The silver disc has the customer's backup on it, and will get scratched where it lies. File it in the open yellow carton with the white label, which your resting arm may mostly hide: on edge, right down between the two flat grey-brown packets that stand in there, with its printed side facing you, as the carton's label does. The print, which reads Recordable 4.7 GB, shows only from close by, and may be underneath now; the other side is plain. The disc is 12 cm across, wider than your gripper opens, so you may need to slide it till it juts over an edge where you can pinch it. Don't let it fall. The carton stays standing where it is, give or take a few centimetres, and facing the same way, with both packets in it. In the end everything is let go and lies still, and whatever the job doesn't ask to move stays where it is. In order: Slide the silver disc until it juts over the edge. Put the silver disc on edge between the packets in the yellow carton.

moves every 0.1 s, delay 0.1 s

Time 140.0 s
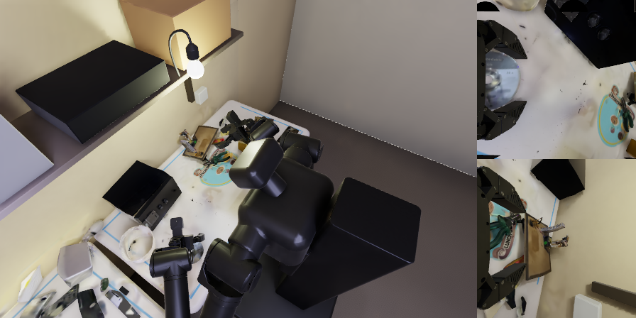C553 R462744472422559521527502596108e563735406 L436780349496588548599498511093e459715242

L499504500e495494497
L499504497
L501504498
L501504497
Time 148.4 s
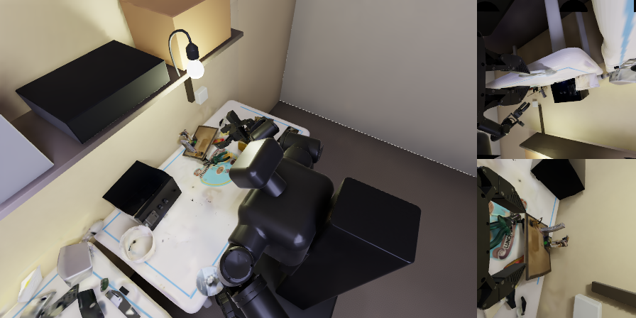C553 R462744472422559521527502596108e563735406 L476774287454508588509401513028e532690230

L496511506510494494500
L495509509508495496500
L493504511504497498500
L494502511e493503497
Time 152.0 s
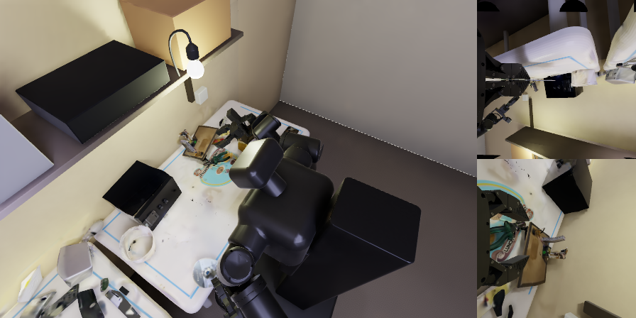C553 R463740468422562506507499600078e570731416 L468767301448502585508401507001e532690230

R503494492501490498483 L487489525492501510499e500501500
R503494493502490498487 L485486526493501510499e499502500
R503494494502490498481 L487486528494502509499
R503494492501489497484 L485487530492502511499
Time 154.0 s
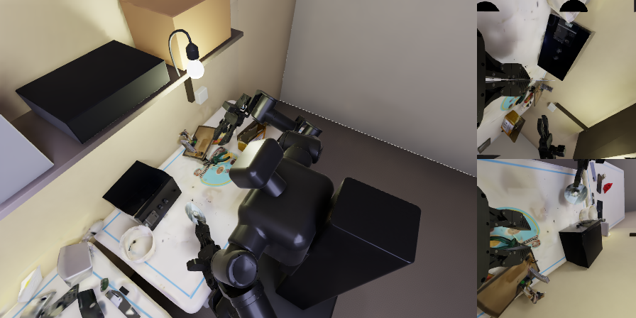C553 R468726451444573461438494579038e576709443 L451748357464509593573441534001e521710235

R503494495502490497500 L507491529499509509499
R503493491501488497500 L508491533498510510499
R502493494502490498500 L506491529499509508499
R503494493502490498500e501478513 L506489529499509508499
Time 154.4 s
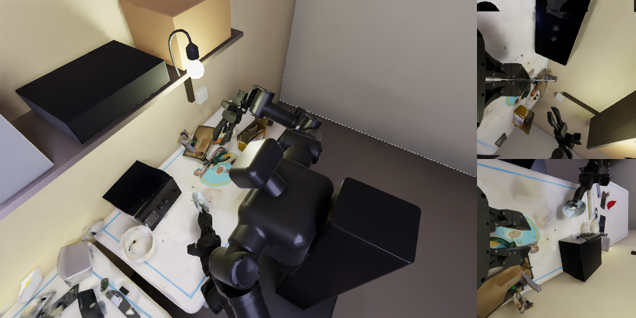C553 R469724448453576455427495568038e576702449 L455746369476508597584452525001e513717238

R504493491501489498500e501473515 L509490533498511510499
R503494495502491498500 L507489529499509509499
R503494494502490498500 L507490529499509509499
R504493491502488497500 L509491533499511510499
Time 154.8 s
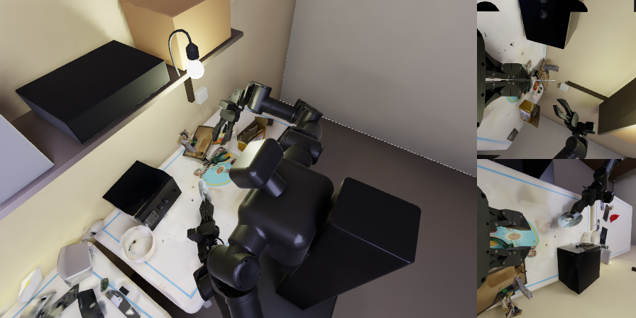C553 R470721445461578451418495557038e576694453 L458743381488508599592463514001e504724243

R502493494501490498500e496475512 L507490529500509509499
R502492493501490498500e496473512 L507492529499509509499
R504493495503489497500 L509492532498511509499
R503494494502490498500 L507490529499509508499
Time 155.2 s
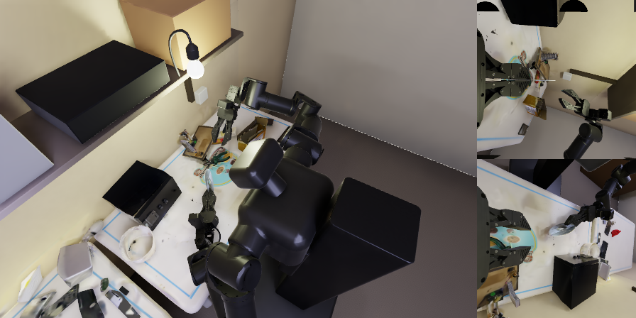C553 R471719442472580447410497544038e573687457 L461740393501510600597476502001e494730250

R501494494501491498500 L507491529499509509499
R502494492501490498500e489487506 L509492533498511510499
R501494492501491499500e493484507 L506490529499509509499
R501499493502493498500 L507490528499508508499
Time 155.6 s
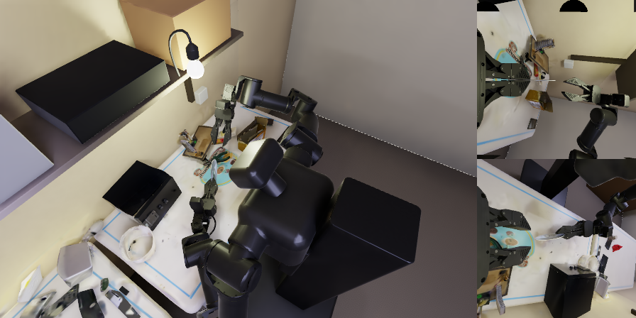C553 R472716439481581445405499531038e568684459 L464737404513513598599489489001e483735260

R501504490501494498500 L508494528498509508499
R500504491501496499500e497494502 L505493521499507506499
R500508492e502490502 L502495512500504504499
R500512492500498500500 L503498508500503502499
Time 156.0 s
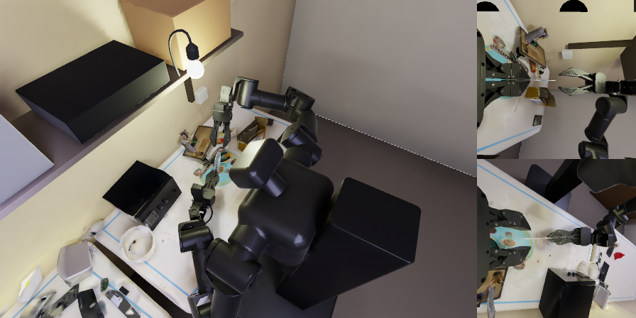C553 R471718435486583445403500525038e566682460 L467735413521516596598498479001e475737270

R500513490 L503498508500502502499
R500511491 L502499505
R500510493e501495501 L501499502
R500509495e502493502
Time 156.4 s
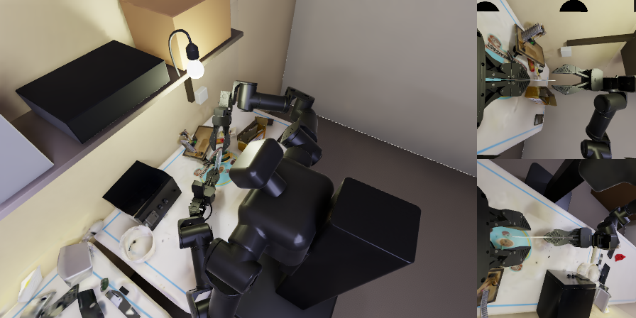C553 R471722432486582445403499523038e567682460 L467735415523517596597500477001e473737272

R501506496
R501505496
R501505496
R501506496
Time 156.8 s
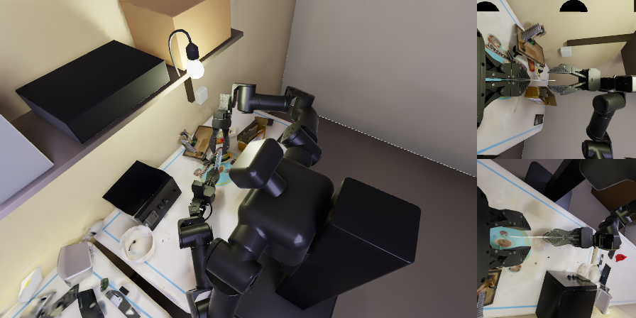C553 R470724431486582445403499523038e567681461 L467735416523517596597500477001e473737272

R501504497
R501502499
hold
hold
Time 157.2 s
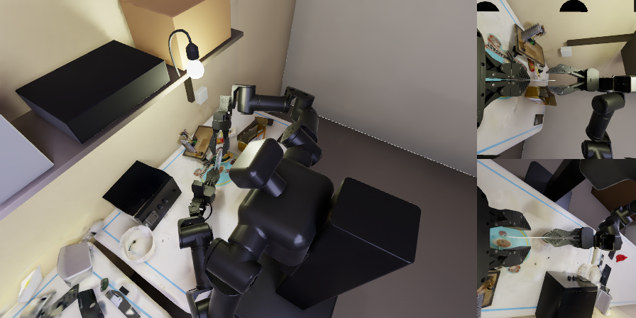C553 R470725430487582445403500523038e567681460 L467735416523517596597500477001e473737272

R501501500500500499461
R501501500500500499461
R500501500500500500471
R500500500500500500491
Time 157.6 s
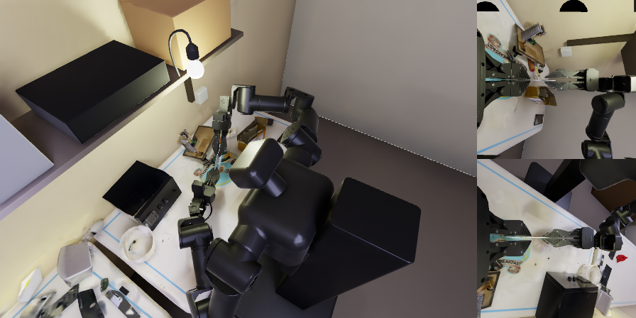C553 R471726430487582445403500523006e567681460 L467735416523517596597500477001e473737272

hold
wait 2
L501500499500500500522
L501500499500500500522
R501499504 L500500496500500500522
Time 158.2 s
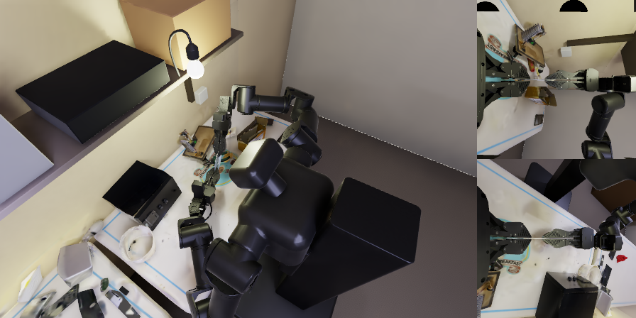C553 R471726430487582445403500523002e567681460 L467734416523517596597500477009e473737272

R502499508 L498500492500500500511
R507497518501501500498 L495500483500500500515
R512496525501503499498 L492500476500500500512
R517497531502505498498 L491501472500499500524
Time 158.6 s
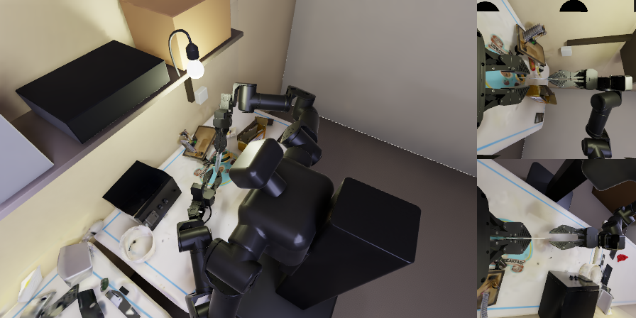C553 R472725435486583446403500524002e569679460 L467734411524517596597500476030e473736268

R519498532503505498498 L491500472500499501519
R518499528502505499498 L493500475499499501513
R519499528502506499498e519472497 L493500479500499500515
R522500529503507498498 L494500481500500500512
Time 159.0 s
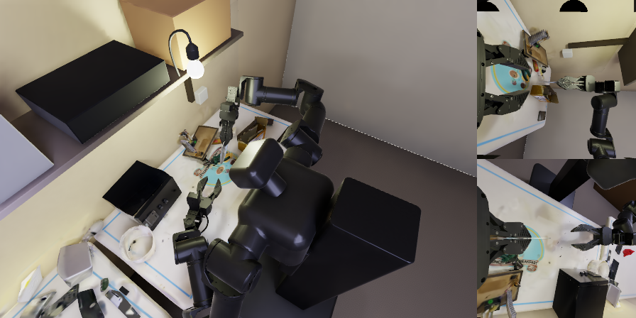C553 R479724446484584449405500531002e576670460 L465734401523517596597500476051e474733258

R523500530504507497498 L494501482500500500509
R524501529503507497498 L495499487500499501507
R524501529503507497498 L496500491500499501505
R524501530503507497498 L497499493
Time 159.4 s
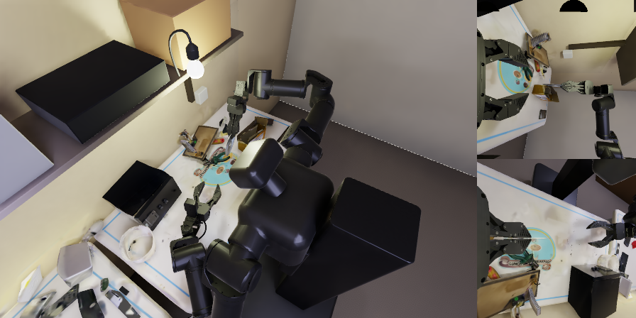C553 R487723458481587455408501540002e583659458 L463735395524517596597500476063e474730253

R523501529503507498498 L497500496
R524501529503507498498 L498500498
R524501528503507497498
R524500529502507498498
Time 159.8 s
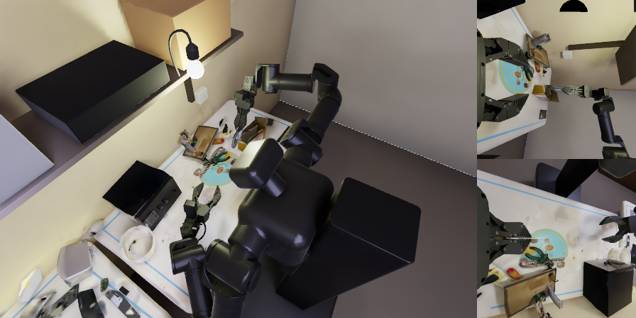C553 R496723470479590461413501549002e587650455 L463735394523517596597500476065e475729252

R523500530502507498498
R523500530503507498498
R522499528503507498498
R522499528503507498498
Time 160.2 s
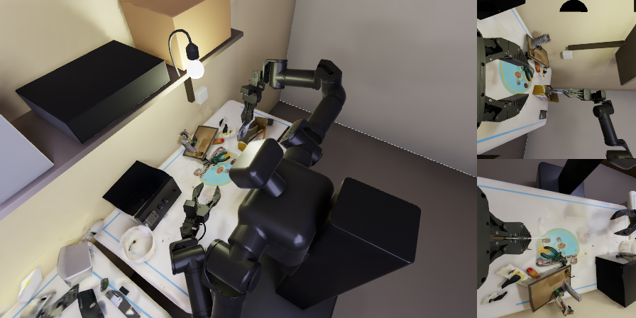C553 R505723481478591466418501557002e589646453 L462735394523517596597500476065e475729252

R520499526503506499498
R514500517502504499498
R511500513501504499498
R510500512501503499498
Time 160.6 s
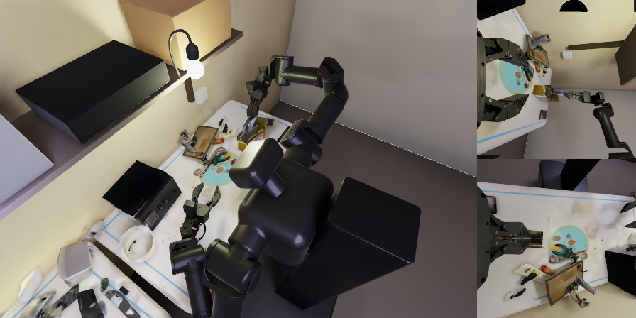C553 R512722490477593471422500563002e591643451 L462735394523517596597500476065e475729252

R510499513501503499498
R509499510501503499498
R508500508
R506500507
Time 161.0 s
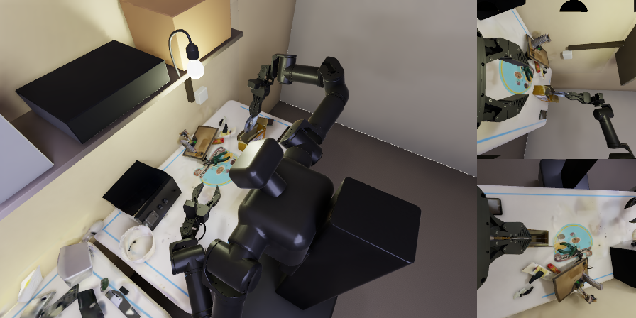C553 R515722494477594473425500566002e591643451 L462735394523517596597500477065e475729252

R505500506500501500498
R505501505501502499498
R505501505
R504500504
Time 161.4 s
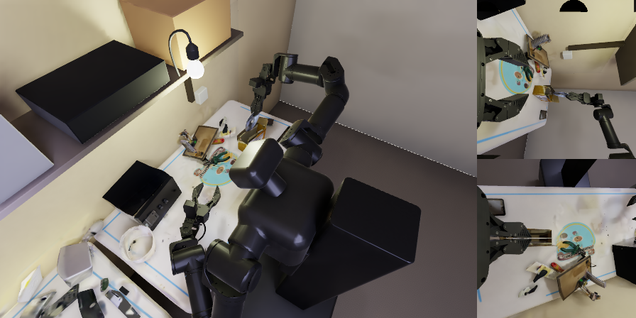C553 R517722497477594475426500568002e591643451 L462735394523517596597500477065e475729252

R503500502
hold
hold
hold
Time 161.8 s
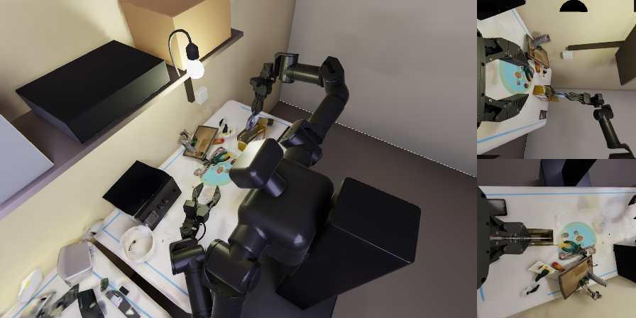C553 R518722498477594475427500568002e591643451 L462735394523517596597500477065e475729252

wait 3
R501503499
R501505499500501500498
R501511500
R501515499
R501522499
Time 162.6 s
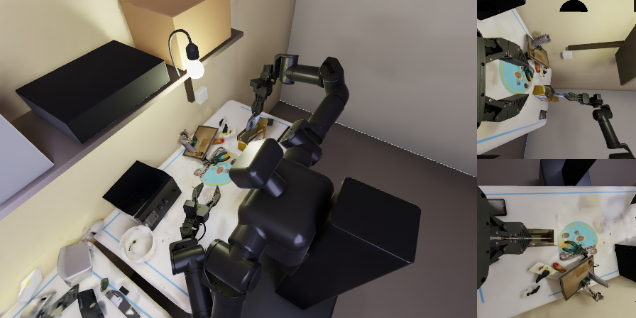C553 R518725498477594475427500568002e591643451 L462735394523517596597500477065e475729252

R500527499500501500498
R501532499
R501533498
R501532498
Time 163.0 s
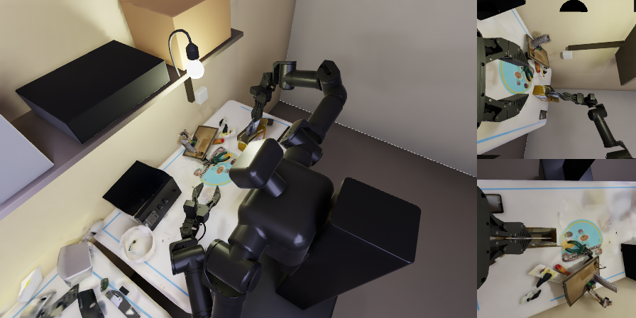C553 R518736498476594476428499569002e590647452 L462735394523517596597500477065e475729252

R500528499
R500521500
R500516500
R500514500
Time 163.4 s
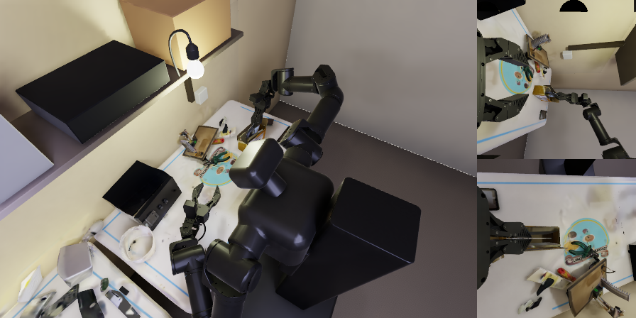C553 R518746498476594476428500569002e589651454 L462735394523517596597500477065e475729252

R500513500
R500510499
R500508500
R500507500
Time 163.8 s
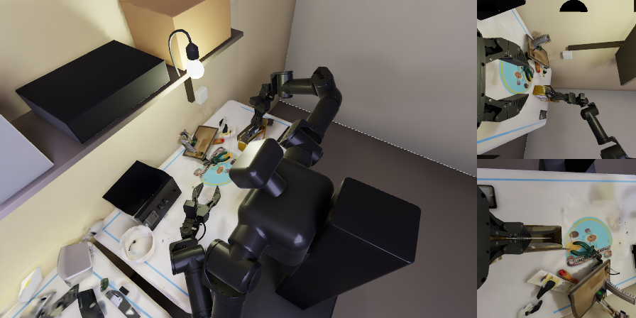C553 R518750497476594476428500569002e588653455 L462735394523517596597500477065e475729252

R500507500
R500507500
R500507500
R500505500
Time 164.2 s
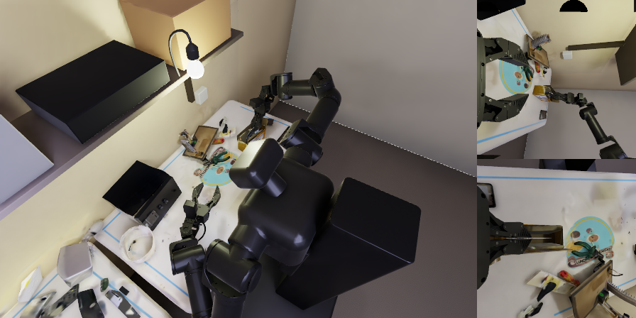C553 R518753497476594475428500569002e587654455 L462735394523517596597500477065e475729252

R500502500
hold
hold
hold
R499500500500500500514
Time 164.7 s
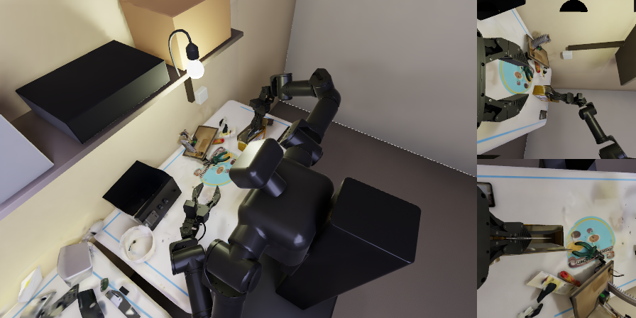C553 R518754497476594475428500569002e587655455 L462735394523517596597500477065e475729252

R499500500500500500509
R500500500500500500507
hold
hold
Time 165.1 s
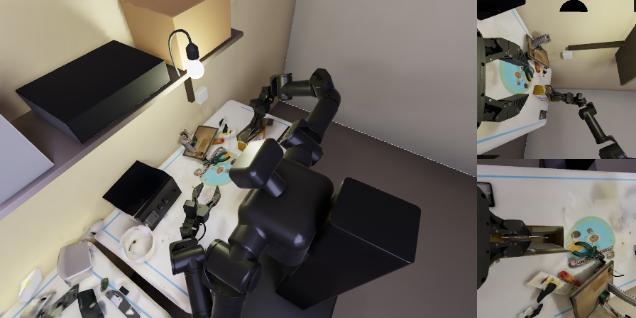C553 R518754497476594475428500569010e587655455 L462735394523517596597500477065e475729252

hold
hold
R500495500
R500490500
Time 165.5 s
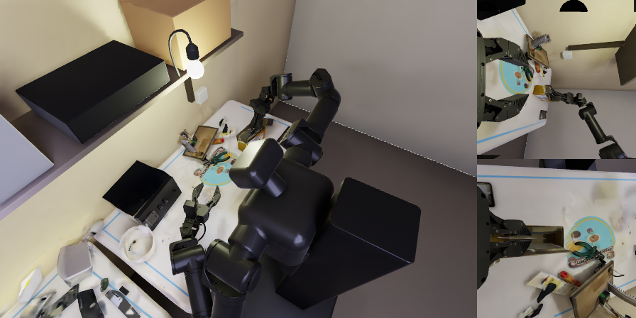C553 R518753497477594475428500569010e587655455 L462735394523517596597500477065e475729252

R500478500
R500468499
R504459496500500501507
R509455491500500500507
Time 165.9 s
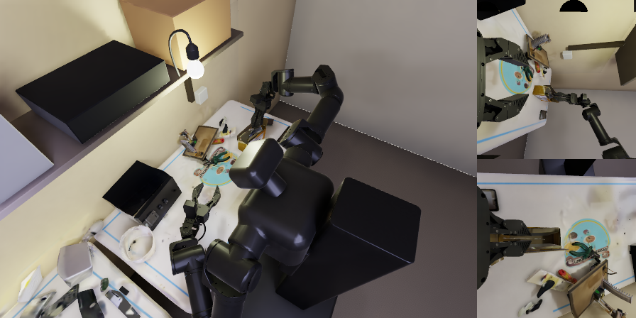C553 R519744497477594475428500569011e589649453 L462735394523517596597500477065e475729252

R514453488501500500513
R515453486501500500510
R513465489500500500509
R508477493500500500505
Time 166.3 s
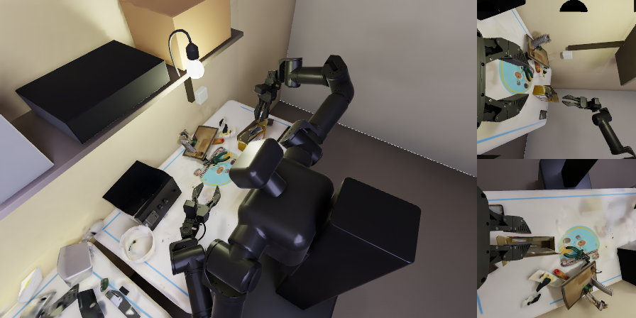C553 R524726492476594476428500569023e594637447 L462735394523517596597500477065e475729252

R504491496
R501497498
hold
hold
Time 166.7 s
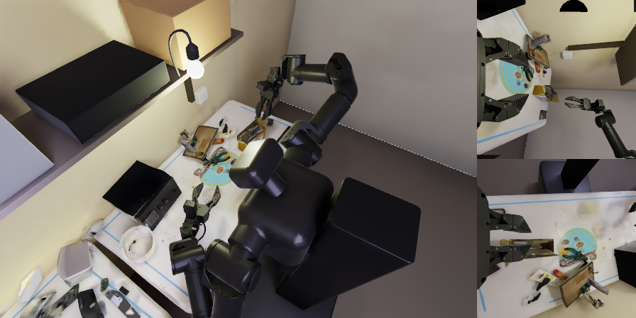C553 R525722491477594476428500569027e596634444 L462735394523517596597500477065e475729252

hold
hold
hold
hold
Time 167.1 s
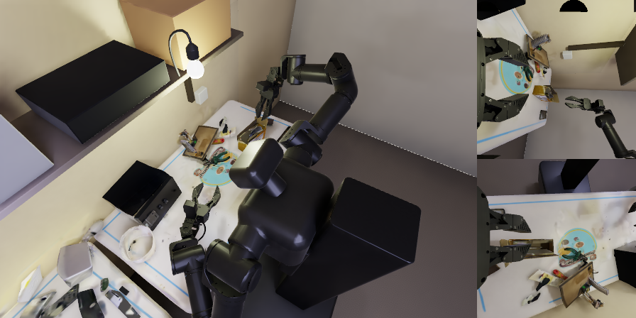C553 R525722491476594475428500569027e596634444 L462735394523517596597500477065e475729252

hold
hold
hold
hold
